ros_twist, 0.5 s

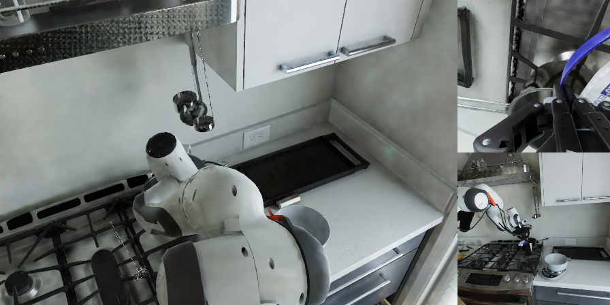R 737 141 190, 38 -7 -92, -57 77 -29, 6. Camera -50 46 1035, 76 -3 -64, -4 -100 0

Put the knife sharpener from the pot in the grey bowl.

twist: {linear: {x: -0.049, y: -0.106, z: -0.002}, angular: {x: 0.06, y: 0.03, z: -0.05}}
gripper: {position: 0.000}
